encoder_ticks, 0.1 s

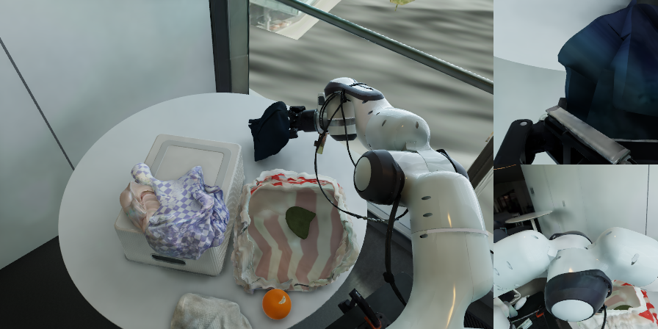R joints -35 70 12 -58 74 125 -121, 824 -228 95, 71 59 -37, -64 77 1, 88. Camera 60 336 969, 56 -33 -76, -51 -86 0
1653,2841,2187,1384,2886,3470,673,88

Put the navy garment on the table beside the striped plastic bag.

1662,2853,2163,1379,2867,3485,668,88
